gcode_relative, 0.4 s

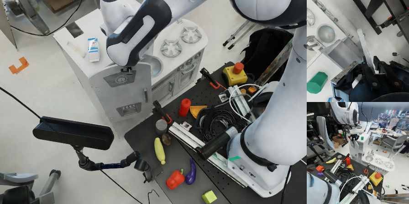R 500 166 466, -2 -1 -100, -79 61 1, 26. Camera 20 368 1212, 37 -24 -90, -57 -82 -2

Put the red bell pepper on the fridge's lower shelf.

G91 G1 X-46.4 Y46.5 Z0.9 A0.1 B-0.1 C-11.4 S26.2
